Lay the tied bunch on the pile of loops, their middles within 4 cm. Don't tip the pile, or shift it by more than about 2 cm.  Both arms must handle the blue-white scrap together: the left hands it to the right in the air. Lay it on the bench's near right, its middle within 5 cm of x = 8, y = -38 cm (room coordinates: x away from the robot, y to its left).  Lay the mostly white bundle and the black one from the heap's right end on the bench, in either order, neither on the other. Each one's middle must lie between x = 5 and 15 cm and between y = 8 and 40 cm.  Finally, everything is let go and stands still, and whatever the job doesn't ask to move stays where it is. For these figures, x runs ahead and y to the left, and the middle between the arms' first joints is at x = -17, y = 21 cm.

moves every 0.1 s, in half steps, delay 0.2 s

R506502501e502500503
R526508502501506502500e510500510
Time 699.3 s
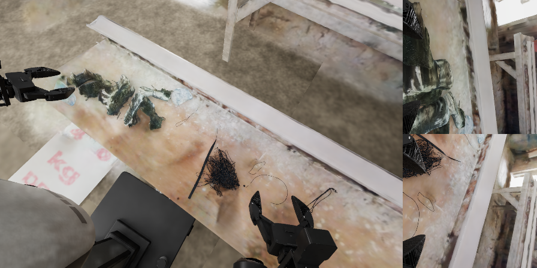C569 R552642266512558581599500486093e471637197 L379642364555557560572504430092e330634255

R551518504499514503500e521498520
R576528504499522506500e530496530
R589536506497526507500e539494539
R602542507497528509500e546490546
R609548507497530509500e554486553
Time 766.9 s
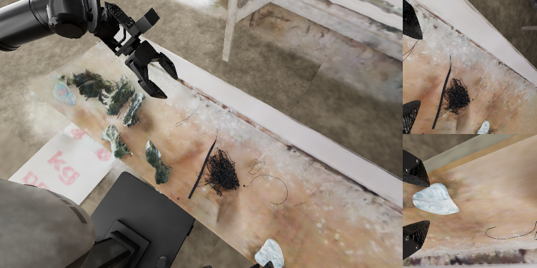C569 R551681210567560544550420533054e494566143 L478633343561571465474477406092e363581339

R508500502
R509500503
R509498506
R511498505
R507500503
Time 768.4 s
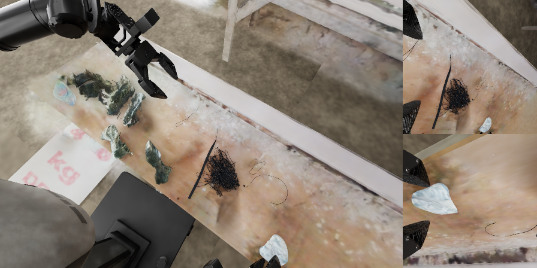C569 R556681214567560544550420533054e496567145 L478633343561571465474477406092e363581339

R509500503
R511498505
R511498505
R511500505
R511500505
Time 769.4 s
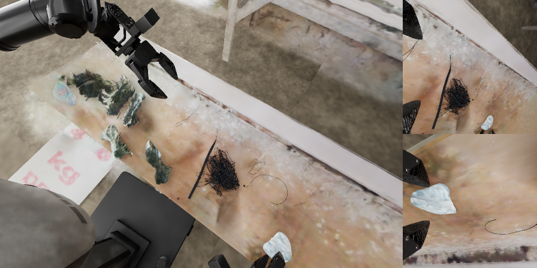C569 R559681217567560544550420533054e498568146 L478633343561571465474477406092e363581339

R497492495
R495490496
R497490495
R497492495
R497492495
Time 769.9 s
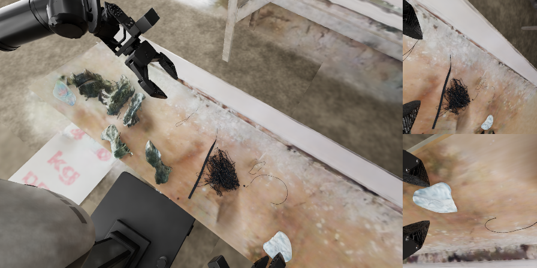C569 R558679216567560544550420533054e497567145 L478633343561571465474477406092e363581339

R498492497
R499492498
R499490498
R497490499
R497490499
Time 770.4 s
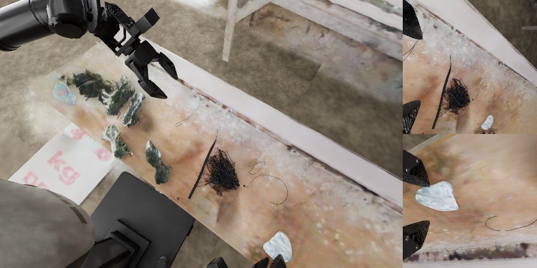C569 R558677215567560544550420533054e496566144 L478633343561571465474477406092e363581339

R499490498
R499490496
R498488497
R497488499
R499490498
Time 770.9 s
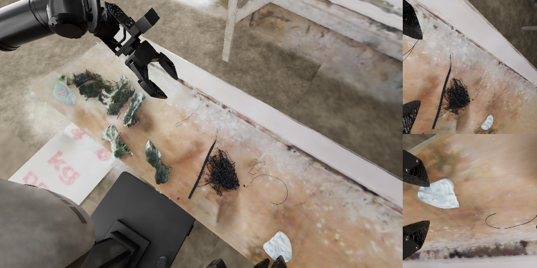C569 R557675215567560544550420533054e494564143 L478633343561571465474477406092e363581339

R499490498
R499490498
R499488498
R499490498
R499490498
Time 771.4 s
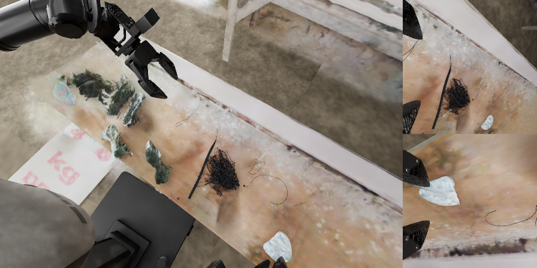C569 R557673215567560544550420533054e493562142 L478633343561571465474477406092e363581339

R499490498
R499488498
R497490499
R497492499
R499492498
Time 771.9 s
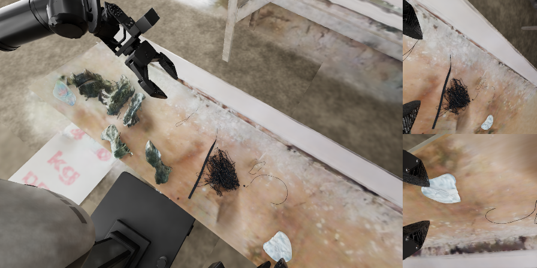C569 R557671215567560544550420533054e491561141 L478633343561571465474477406092e363581339

R499490498
R499488498
R497488499
R499490498
R499490498
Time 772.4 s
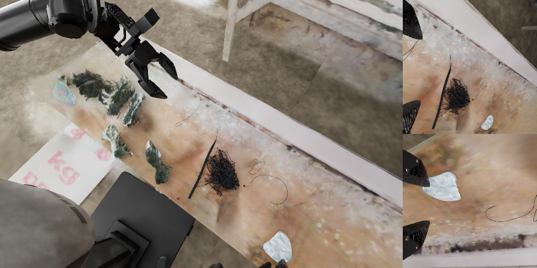C569 R556668214567560544550420533054e490559141 L478633343561571465474477406092e363581339

R499490498
R497488499
R499488498
R499490498
R499490498
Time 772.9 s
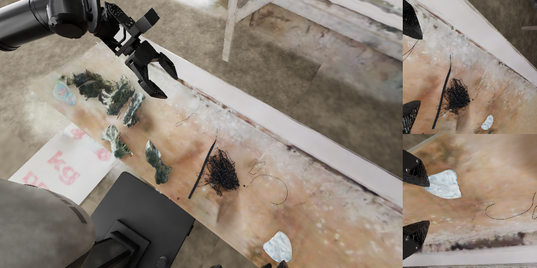C569 R556666214567560544550420533054e488557140 L478633343561571465474477406092e363581339

R497490499
R499488498
R499488498
R499488498
R497490499
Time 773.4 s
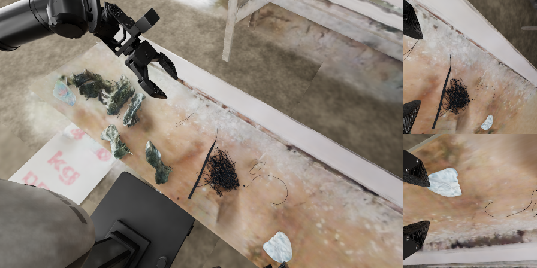C569 R556664214567560544550420533054e486556140 L478633343561571465474477406092e363581339

R500494500
hold
hold
hold
hold
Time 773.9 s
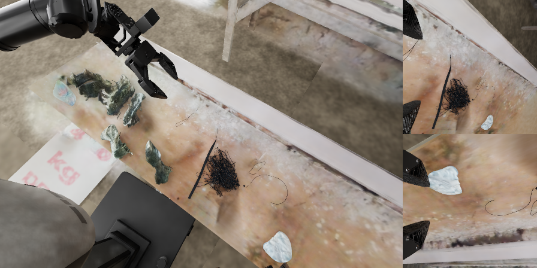C569 R556662214567560544550420533054e485555139 L478633343561571465474477406092e363581339

hold
hold
hold
hold
hold
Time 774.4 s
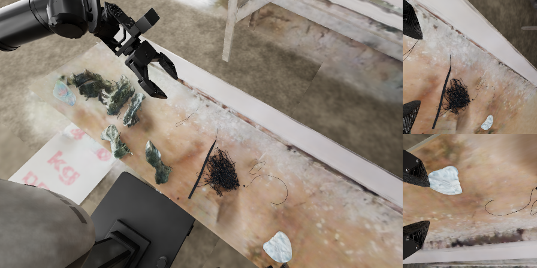C569 R556662214567560544550420533054e485555139 L478633343561571465474477406092e363581339

hold
hold
hold
hold
hold
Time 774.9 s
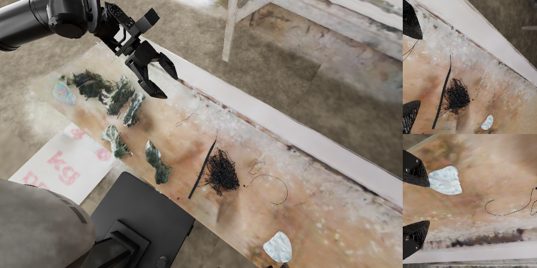C569 R556662214567560544550420533054e485555139 L478633343561571465474477406092e363581339

done
